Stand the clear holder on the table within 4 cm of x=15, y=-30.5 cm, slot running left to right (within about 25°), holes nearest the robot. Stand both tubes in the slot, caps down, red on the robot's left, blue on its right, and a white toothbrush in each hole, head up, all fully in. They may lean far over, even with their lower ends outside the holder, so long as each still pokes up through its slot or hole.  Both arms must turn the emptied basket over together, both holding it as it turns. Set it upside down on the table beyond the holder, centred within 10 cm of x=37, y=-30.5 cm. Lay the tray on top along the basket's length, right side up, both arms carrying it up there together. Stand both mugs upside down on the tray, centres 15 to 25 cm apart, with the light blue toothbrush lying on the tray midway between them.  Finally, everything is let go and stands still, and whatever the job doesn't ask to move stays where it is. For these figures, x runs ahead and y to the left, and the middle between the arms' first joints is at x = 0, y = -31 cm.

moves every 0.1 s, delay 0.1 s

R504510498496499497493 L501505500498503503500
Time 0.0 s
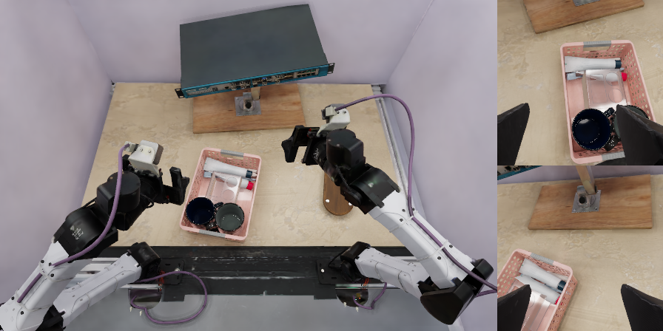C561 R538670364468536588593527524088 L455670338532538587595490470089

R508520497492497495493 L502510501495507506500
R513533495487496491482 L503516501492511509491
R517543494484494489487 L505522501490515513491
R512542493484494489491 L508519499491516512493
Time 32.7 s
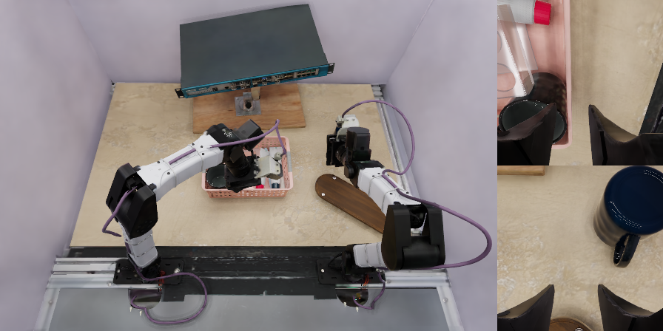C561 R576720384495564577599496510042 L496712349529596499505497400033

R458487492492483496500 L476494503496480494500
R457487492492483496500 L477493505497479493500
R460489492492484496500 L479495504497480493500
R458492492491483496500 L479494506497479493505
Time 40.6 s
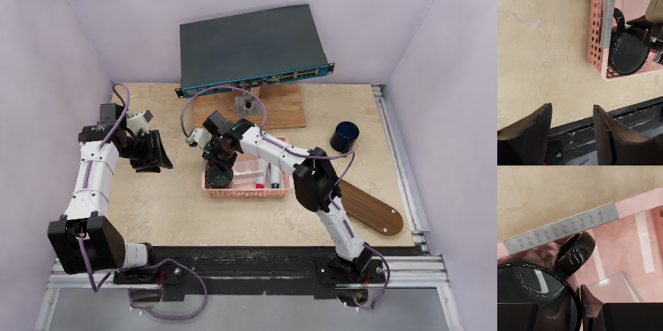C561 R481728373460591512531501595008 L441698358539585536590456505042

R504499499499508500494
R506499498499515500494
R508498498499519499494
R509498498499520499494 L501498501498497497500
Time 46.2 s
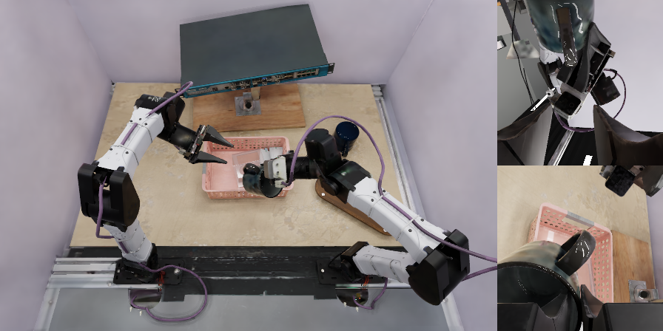C561 R512686351411542520491443582008 L491672352588540475536476590043

R491460498516489512494 L508490494499503497500
R490461498515490512494 L506490497499502497500
R489462499514491512494 L504490498499501497500
R490462499514491512494 L503490499499501497500
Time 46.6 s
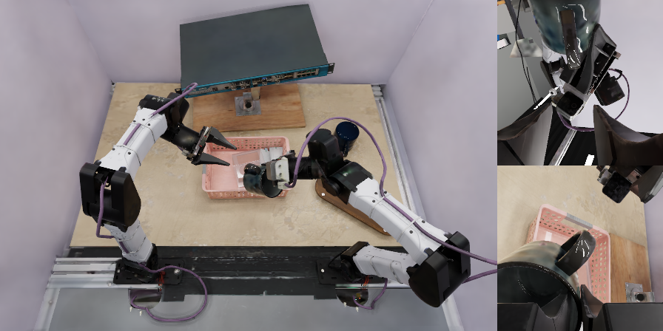C561 R513685351411541519490441580008 L492672350588539473538477589043

R490462499514491511494 L503490498499501497500
R490463499514491511494 L503490498499501497500
R490465500513492511494 L503491498499500497500
R491469500511494509494 L502493498499500497500
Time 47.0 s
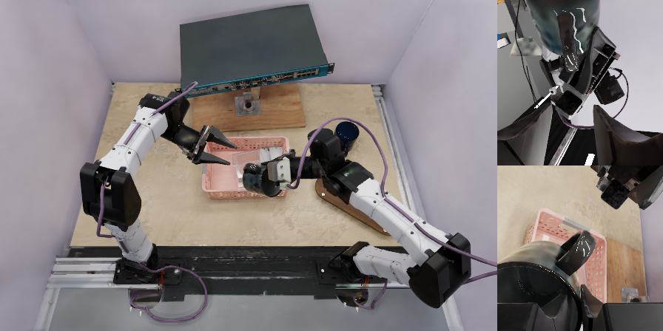C561 R512683351409537518490438578008 L493670350588539472538476589043

R493475501509496507494 L501496499
R495482502506498505494 L500497499
R496488502504499503494
R498492503
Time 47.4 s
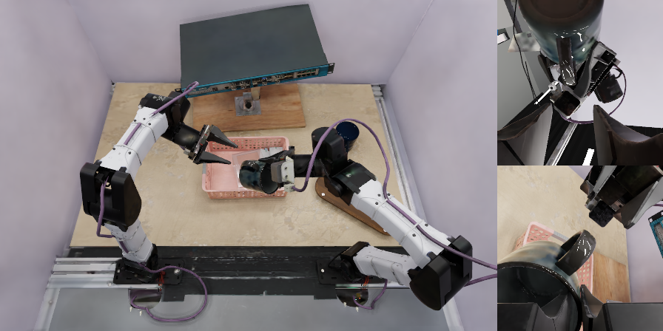C561 R510677350406530516490432573008 L493669350589536472538476589043

R499495502
R500497502
R500498502
hold
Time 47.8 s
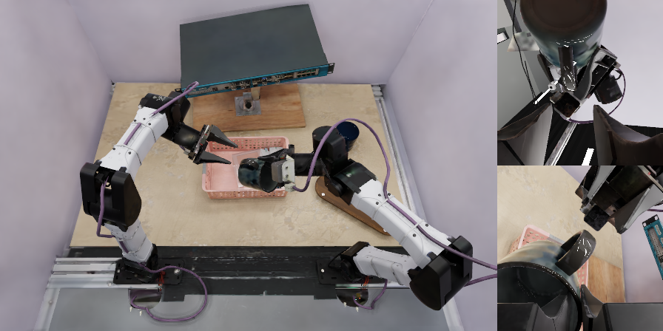C561 R510675350405528516491431572008 L493669350589536472538477590043

R501502501
R501503501
R501503501
R501503501
R501503501
R501503501
R501503501
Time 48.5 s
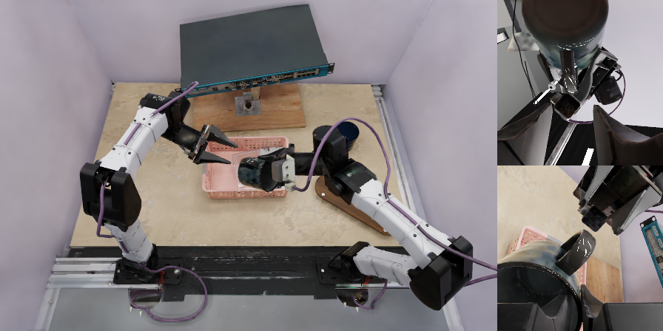C561 R510675351405528516491430571008 L493669350589536472538476590043

R501503501
R500503501 L500502500
R500503501 L500502501
R500502501 L500502501
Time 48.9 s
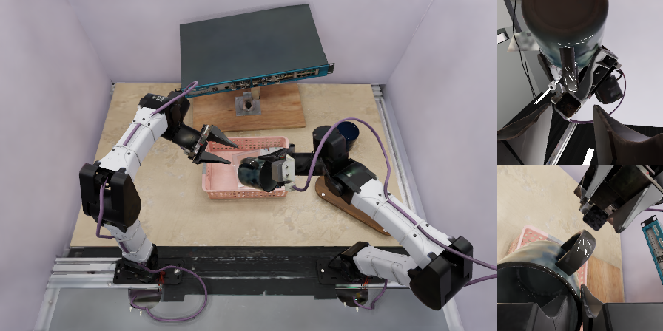C561 R510675351405528516491431571008 L493669350589536472538476589043

hold
hold
hold
hold
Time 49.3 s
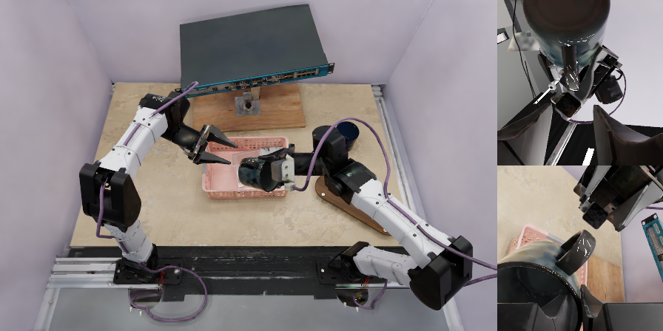C561 R510675351406529516491431572008 L493669350589536472538476589043

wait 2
L507504496498500500500
L515508491497501499500
L520509489497501499500
L522505490
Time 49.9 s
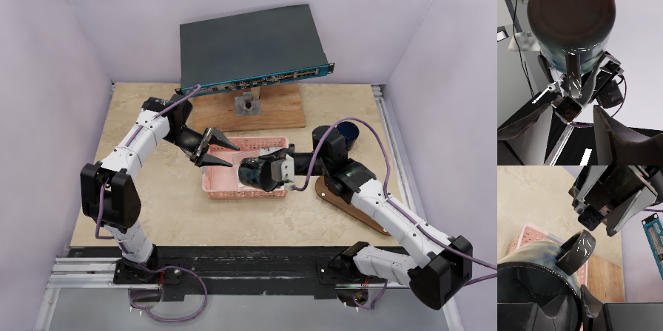C561 R510676351406529516491431572008 L495672348588536470539479590043

L521501495
L520500497501498498500
L515499500
L509497503
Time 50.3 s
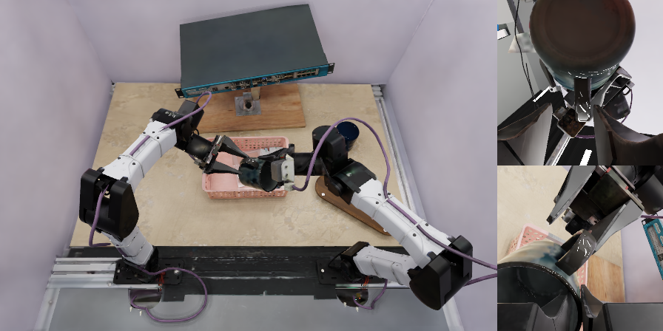C561 R510676351406529516491431572008 L501674345588536469539480590043

L504496505
L502497503
L501497502501500499460
L501497501501500499460
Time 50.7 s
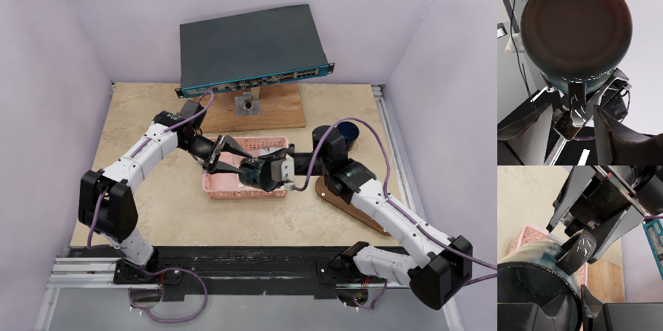C561 R510676351406529516491431572008 L503674345589535470538480590036

L500497500501500499471
R501499502 L500498499502501499487
R501499502 L500498499502501499487
R501500502 L500498499502501499487
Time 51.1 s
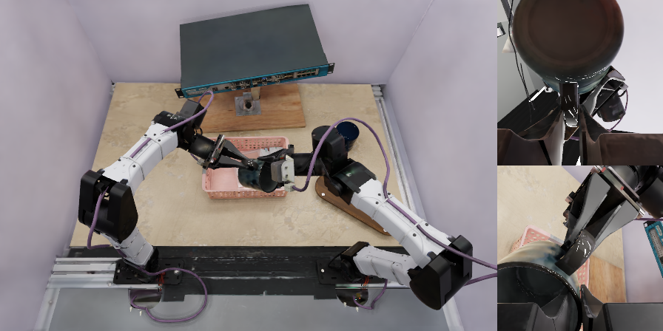C561 R510676350406529515490431572008 L503674346589535471538481591014

R501500502 L500498499
R501500502 L500498499
R501500502 L500498499
R501500502 L500498499
R501500502500501500526 L500498499
R501499501500501500526 L500498499
R501500501500500500523 L500498499
R501508497497499499500 L500496500
R501509496497499498500 L501496500
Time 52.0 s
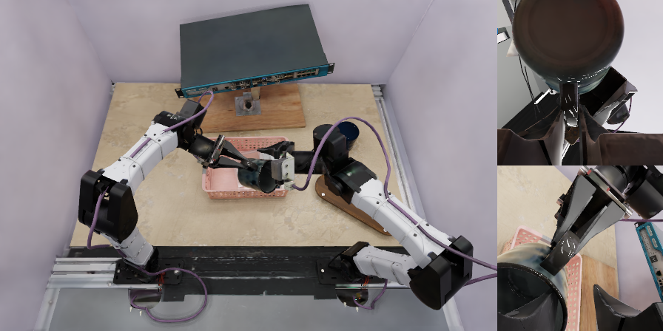C561 R509673352405527517493429570033 L503674346589536471539477589014

R501509496497499498500 L501497500
R501509496497499498500 L501496500
R501509496497499498500 L501497500
R501509496497499498500 L501497500
R514505494497499498500 L500497500
R526501492498499499500 L500497500
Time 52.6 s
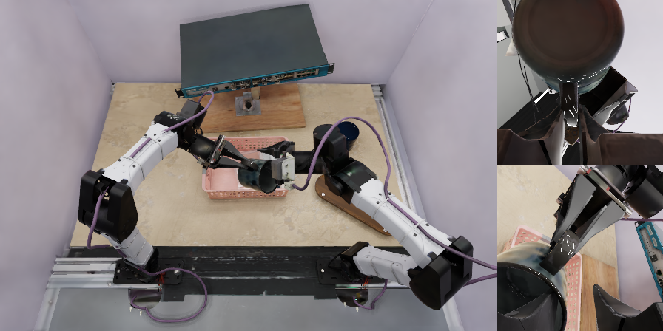C561 R510673352405527518493430571033 L503674345589536471538478590014

R538498491497499497500 L500497501
R542498490497499496500 L500497501
R525513497492500489506 L492500502504499501490
R507523504488501484506 L484502504509499503490
